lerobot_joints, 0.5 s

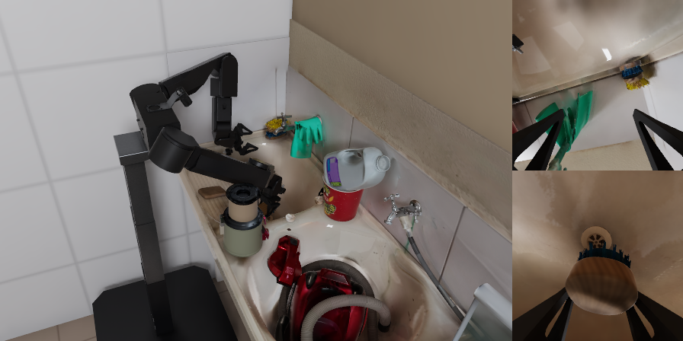R joints -55 -6 107 -37 -100 -23 63, 425 29 73, -25 0 -97, 34 -93 -9, 64. L joints -81 -163 16 114 -13 -39 -80, 450 226 331, 94 0 -34, 10 95 29, 99. Camera -212 -1445 1393, 31 76 -56, 93 -38 0
{"right_j1.pos": -55.4, "right_j2.pos": -6.2, "right_j3.pos": 106.8, "right_j4.pos": -37.3, "right_j5.pos": -100.1, "right_j6.pos": -23.3, "right_j7.pos": 62.8, "right_grip.pos": 64, "left_j1.pos": -80.8, "left_j2.pos": -163.5, "left_j3.pos": 15.9, "left_j4.pos": 114.2, "left_j5.pos": -12.6, "left_j6.pos": -38.6, "left_j7.pos": -79.6, "left_grip.pos": 99}

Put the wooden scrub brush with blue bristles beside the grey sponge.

{"right_j1.pos": -69.2, "right_j2.pos": 3.7, "right_j3.pos": 107.5, "right_j4.pos": -61.3, "right_j5.pos": -94.4, "right_j6.pos": -14.7, "right_j7.pos": 66.2, "right_grip.pos": 23, "left_j1.pos": -81.2, "left_j2.pos": -163.5, "left_j3.pos": 16.0, "left_j4.pos": 114.1, "left_j5.pos": -12.6, "left_j6.pos": -38.6, "left_j7.pos": -79.9, "left_grip.pos": 99}
